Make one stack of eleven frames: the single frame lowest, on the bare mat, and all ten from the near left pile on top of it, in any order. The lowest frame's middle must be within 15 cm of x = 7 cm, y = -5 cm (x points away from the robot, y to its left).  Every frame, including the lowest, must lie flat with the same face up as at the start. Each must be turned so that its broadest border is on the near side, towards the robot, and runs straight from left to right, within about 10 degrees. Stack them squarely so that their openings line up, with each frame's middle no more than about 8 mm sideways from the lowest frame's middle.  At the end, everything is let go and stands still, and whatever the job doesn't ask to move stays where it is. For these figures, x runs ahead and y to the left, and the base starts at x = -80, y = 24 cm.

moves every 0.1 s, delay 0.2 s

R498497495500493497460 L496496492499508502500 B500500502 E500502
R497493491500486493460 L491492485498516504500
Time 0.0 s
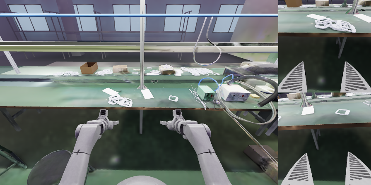C530 R557666410497564577600501503119e552608263 L442666410496564576600502503120e435607262 E500530

R500493487499483491460 L483492480498518507500
R502493486499483490464 L483492479498518508500
R503493486500483490473 L484492478497518508500
R502494486500483490495 L483491478497518508500
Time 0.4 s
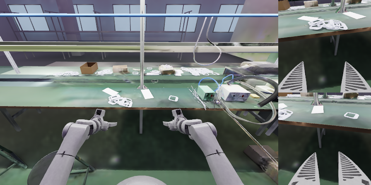C530 R555663407487565575597493522055e562609261 L440662404509566575598507482120e422603259 E500530

R501492487501484489500 L483491478498518508500
R500490489501484489500 L484490479498518509500
R499491488501483490500 L484490479498518510500
R501489489501483490500 L485489479498518509500
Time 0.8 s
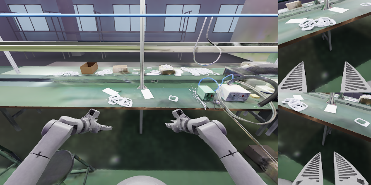C530 R554660401479567571588481544037e578607259 L435658396521570568589515457120e404594256 E500530

R500488489502483489500 L485490478497518509500
R499487490502483489500 L484489478497517510500
R498488490501483489500 L484489478497517510500
R499487490501484489500 L485489478496517510500
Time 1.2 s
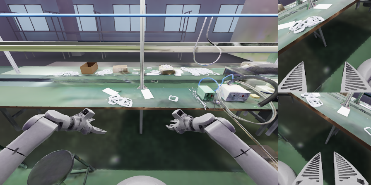C530 R553657396471570566571469563037e592603259 L430654387528575559573523436120e391580255 E500530

R499486490502484490500 L483489478495516511500
R498487489502483490500 L482489478495516512500
R498488488501483489500 L482487480495516512500
R498487489500483489500 L483487481494516512500
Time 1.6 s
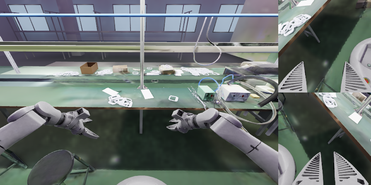C530 R551653390467574559549460577037e603596261 L425650377530583547552526419120e383567256 E500530

R498486490500483489500 L482486482493514512500
R498485490501484489500 L481484483493513512500
R498485489500484489500 L482483484493513512500e497466516
R497486489499484489500 L482483485492513513500e499469518
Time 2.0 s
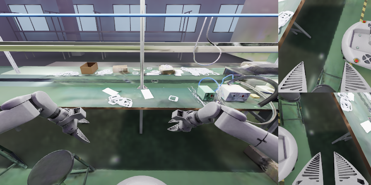C530 R550649384465579550523456586037e611588264 L419647367526592530529523407120e380554260 E500530

R498485490499484489500 L482479487491511513500
R497484490498484489500 L483476491492510513500
R497484490497484489500 L485475492491508513500
R496482491498484489500 L481467496491506514500e506431538
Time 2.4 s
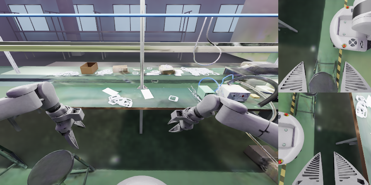C530 R549646378468586539496457590037e615582270 L414645356513599510509509401120e379543267 E500530

R497482491497485489500e504477527 L484467503495503510500e506444529
R496483490495485489500e502476529 L485469505498502508500e504454519
R499477496496486489500 L486470508500501506500e503463510
R497479495495487489500 L491473513503500503500e501474504
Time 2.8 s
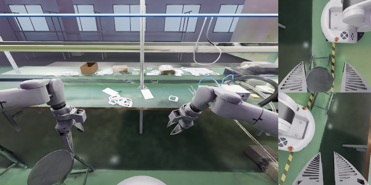C530 R547643370474593525470467589037e616575279 L411644351503600499501499400120e380532276 E500530

R497479495495489490500 L497476519505499501500
R501471506497492491500 L500490509
R501472510499494493500e496452531 L501498501
R498478513501497496500
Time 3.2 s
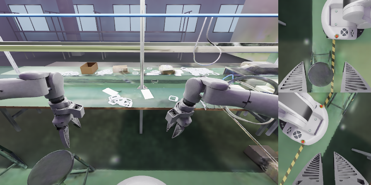C530 R546640362486598510450484585037e616562292 L408638353499600500501500400120e381523279 E500530

R498483510501498497500
R499493499497498496500
R498493498497498496500 Le501492502
R498490502499498496500 Le501490502
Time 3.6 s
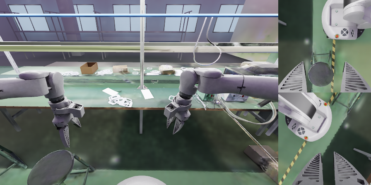C530 R546635363492599506445490583037e615550300 L408637353499600500501500400120e381523279 E500530

R499492500498499497500 L501490512503500500500
R499493500498499497500 L500497504
R499493500498499496500 L499502498
R499494500e494481509 L499502498
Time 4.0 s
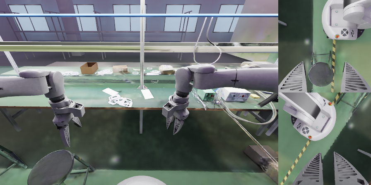C530 R546633361497600502442497582037e612543305 L409637354499600500501500400120e381521280 E500530

R499495503500485499500
R499496505501470500500 Le501491501
R500498502500463500500 Le502490502
R501499500500463500500e498484503 L500492509
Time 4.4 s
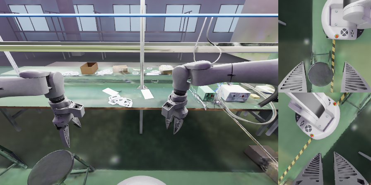C530 R545632361500600500431500572037e610537307 L408638352499600499501499400120e381521280 E500530

R502500500500479500500e498485503
R499494506502493500500 L500504495
R499497504 L500504496
hold
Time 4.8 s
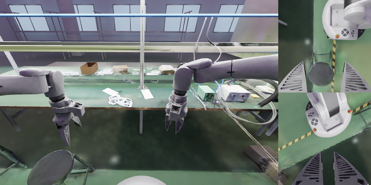C530 R545632361500600500409500541037e610534308 L408637354499600500501500400120e382519280 E500530

hold
hold
hold
hold
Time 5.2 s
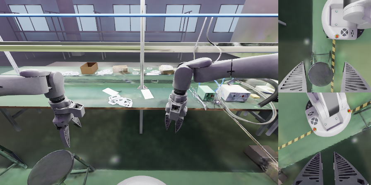C530 R545632361500600500409499541037e610534308 L408637353499600500501500400120e382519281 E500530

hold
B505498500
B509496500
B514494500
B518493500
B519492500
B520491500
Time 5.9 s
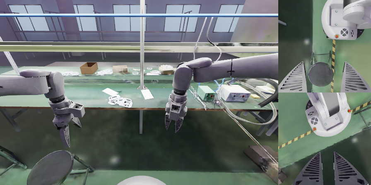C531 R546628361500600500409499541037e610530308 L409634354499600500501500400120e382515282 E500530

B520491500
B520491500
B521491500
B521491500
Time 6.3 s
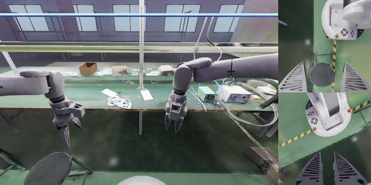C530 R546626364500600500409499541037e610528310 L409632356499600500501500400120e382513284 E500530

B521491500
B521491500
B520491500
B520491500
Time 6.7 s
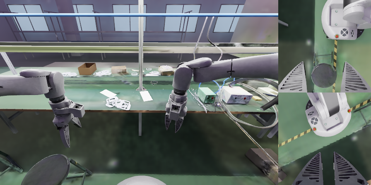C531 R548629361500600500409499541037e612531307 L411635353499600500501500400120e385516280 E500530

B520491500
B520491500
B521491500
B521491500
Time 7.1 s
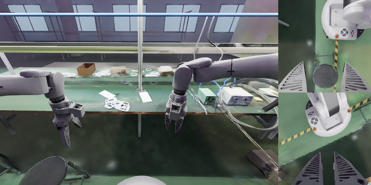C530 R548626364500600500409499541037e612528311 L411632356499600500501500400120e384513284 E500530

B521491500
B521491500
B520491500
B520491500
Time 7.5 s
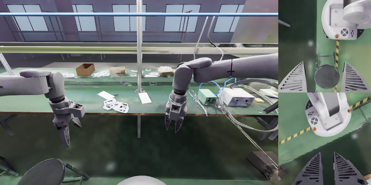C530 R546626359500600500409499542037e609528305 L409632353499600500500500400120e381513281 E500530

B520491500
B520491501
B521491500
B521491500
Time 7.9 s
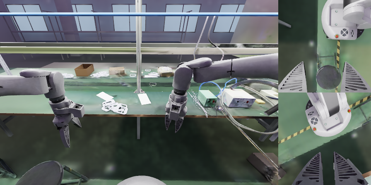C531 R549626360500600500409499540037e613528306 L412632352499600500501500400120e385513279 E500530

B521491500
B521491500
B520491500
B520491500
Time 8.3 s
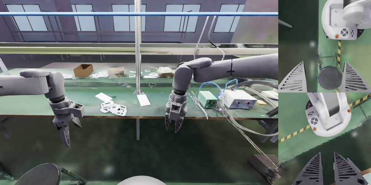C530 R543627363500600500409499542037e607529309 L406633356499600500500500400120e379514284 E500530

B520491500
B520491500
B521491500
B521490500
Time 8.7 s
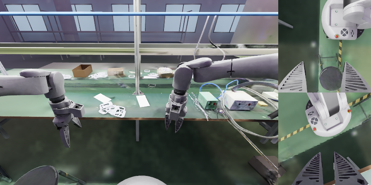C532 R549629356500600500409499540037e613531302 L412635348499600500501500400120e385516275 E500530

B521490500
B521490500
B520491500
B520491500
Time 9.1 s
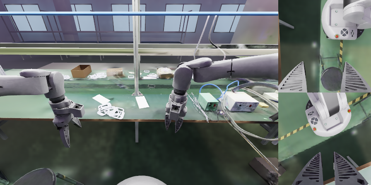C530 R547628362500600500409499541037e611530308 L410634354499600500501500400120e384515282 E500530

B520491500
B520491500
B521491500
B521491500
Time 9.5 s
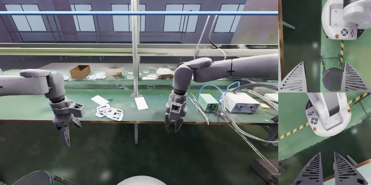C530 R545625362500600500409499541037e609527309 L408630355499600500501500400120e381512282 E500530

B521491500
B521491500
B520491500
B520491500
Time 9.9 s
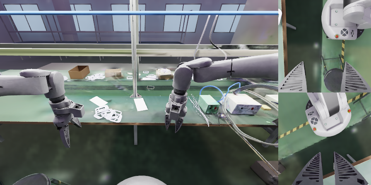C530 R547631359500600500409499541037e611533305 L410636352499600500500500400120e383518280 E500530

B520491500
B520491500
B521491500
B521491500
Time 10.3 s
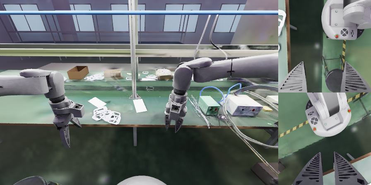C530 R544627362500600500409499541037e608528308 L408632354499600500501500400120e381513282 E500530

B521491500
B521491500
B520491500
B520491500
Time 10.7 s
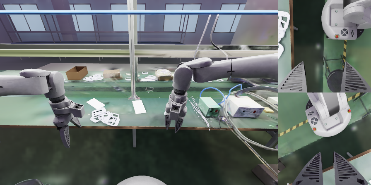C531 R552630361500600500408499540037e616531308 L415635352499600500502500400120e389517279 E500530

B520491500
B520491500
B521491500
B521491500
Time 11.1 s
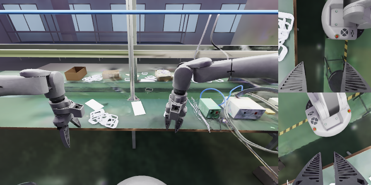C531 R547625364500600500409499541037e611527310 L410631357499600500501500400120e383512285 E500530

B521491500
B521491500
B520491500
B520491500
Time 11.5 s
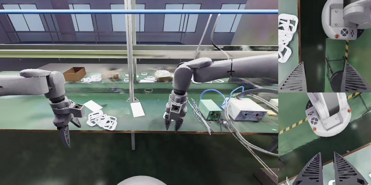C531 R547632363500600500409499541037e611534309 L410638355499600500501500400120e383519283 E500530

B520491500
B520491500
B521490500
B521490500
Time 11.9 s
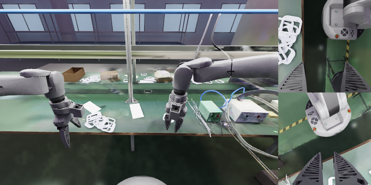C530 R546626363500600500409499541037e610527309 L409631356499600500500500400120e382513284 E500530

B521490500
B521491500
B521491500
B520491500
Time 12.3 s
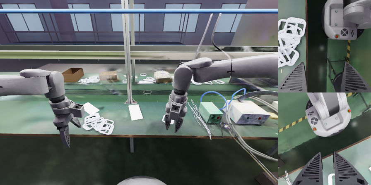C531 R547628361500600500409499540037e612530308 L411633353499600500501500400120e384515281 E500530

B520491500
B520491500
B520491500
B521491500
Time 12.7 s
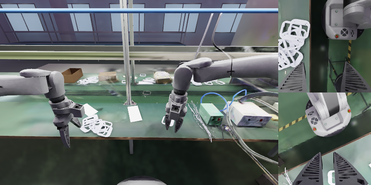C531 R547628361500600500409499541037e611530308 L410634354499600500501500400120e383515281 E500530

B521491500
B521491500
B521491500
B520491500
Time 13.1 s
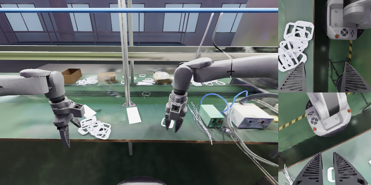C530 R543627358500600500409499540037e607529305 L406633350499600500501500400120e379514278 E500530

B520491500
B520491500
B520491500
B521491500
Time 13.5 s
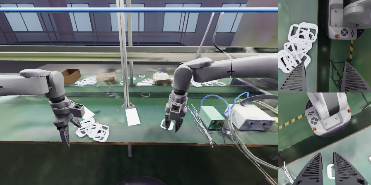C530 R545628362500600500409499541037e609530309 L408634355499600500501500400120e381515283 E500530

B521491500
B521491500
B521491500
B520491500
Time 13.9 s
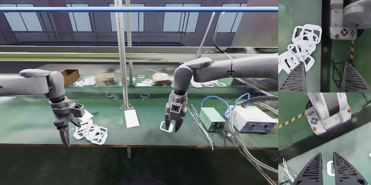C531 R548628361500600500409499541037e611530307 L411634354499600500500500400120e384515282 E500530

B520491500
B520491500
B520491500
B521491500
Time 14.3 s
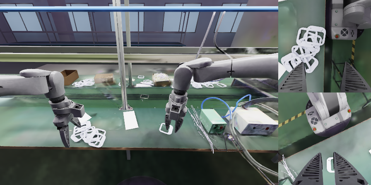C530 R545627362500600500409499541037e609529308 L408633355499600500501500400120e381514283 E500530

B521491500
B521491500
B521491500
B520491500
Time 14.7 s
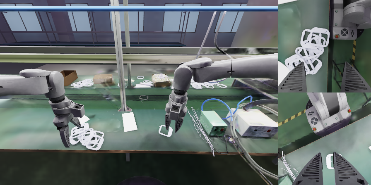C530 R549631365500600500408499540037e613533312 L412637356499600500502500400120e385518284 E500530

B520491500
B520491500
B520491500
B521491500
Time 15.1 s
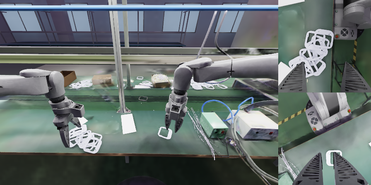C531 R550630361500600500408499540037e615532308 L413636352499600500502500400120e387517279 E500530

B521490500
B521490500
B521490500
B520491500
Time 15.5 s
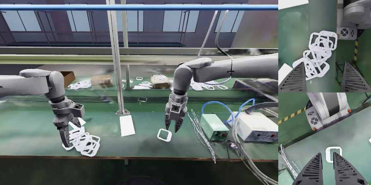C531 R545629362500600500408499540037e610531310 L409635353499600500502500400120e383516281 E500530

B520491500
B520491500
B520491500
B516493500
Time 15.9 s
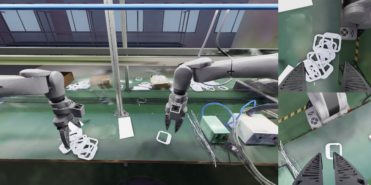C530 R548625362500600500408499540037e612527309 L411631353499600500502500400120e385512280 E500530

B511495500
B507496500
hold
hold
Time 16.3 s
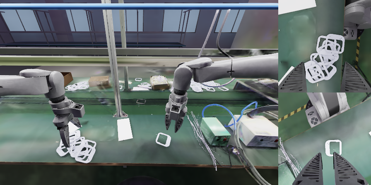C531 R549628359500600500409499541037e613529305 L413633353499600500500500400120e385515281 E500530

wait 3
R500514501
R500527502
R501536500
R501535500e493502506
